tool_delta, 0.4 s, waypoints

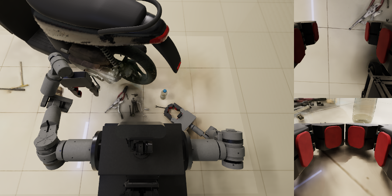R 197 1405 445, -67 31 68, 71 0 70, 1. L -432 1084 444, 1 100 -1, 100 -1 2, 106. Camera 1425, 1 93 36, 100 -1 0

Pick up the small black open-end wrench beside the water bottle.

R500507500500500501499 L500500500
